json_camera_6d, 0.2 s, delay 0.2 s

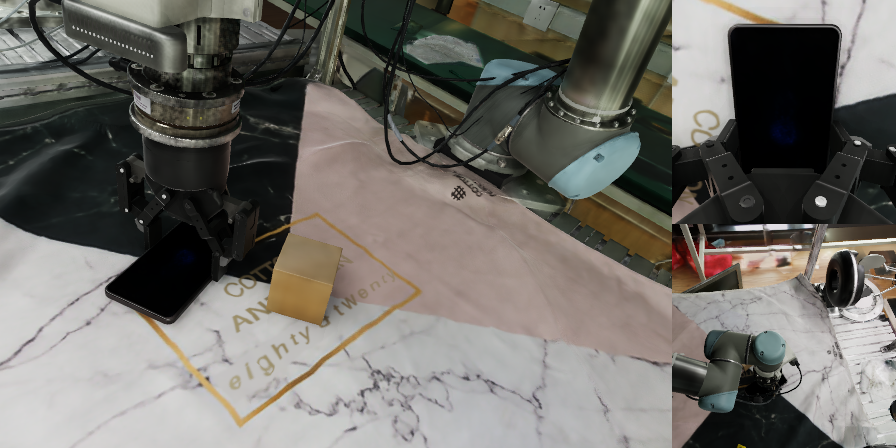R -161 37 500, -21 77 60, -92 -36 15, 76. Camera 370, 22 -77 -60
{"arm": {"position": [-0.161, 0.037, 0.500], "rotation": [-0.332, 0.524, -0.784, -0.920, -0.363, 0.147], "gripper": 0.076}}

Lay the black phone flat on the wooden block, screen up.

{"arm": {"position": [-0.159, 0.032, 0.496], "rotation": [-0.334, 0.524, -0.783, -0.919, -0.364, 0.148], "gripper": 0.036}}
